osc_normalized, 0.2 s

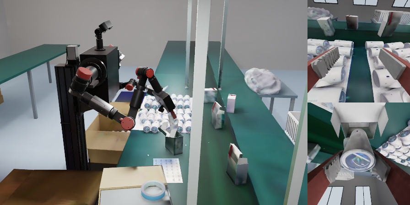R 463 -223 234, 41 24 -88, -51 86 0, 48. L 396 408 131, 93 1 -36, 2 -100 2, 70. Camera 530 -1771 871, -10 93 -34, 99 11 0

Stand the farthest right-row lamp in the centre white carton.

[0.005, 0.014, -0.067, 0.002, -0.003, -0.001, 0.85, 0.000, 0.000, 0.000, 0.000, 0.000, 0.000, -1.00]
